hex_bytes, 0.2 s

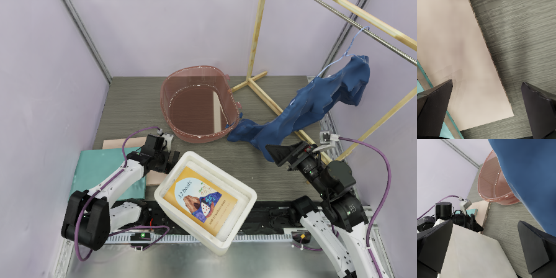R 205 653 336, -50 5 87, 62 72 31, 89. L -214 918 388, 13 88 46, 95 2 -31, 88. Camera 956, -2 87 49, 100 2 0

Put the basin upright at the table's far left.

80080080080080080000080A83D81773879A9BF011
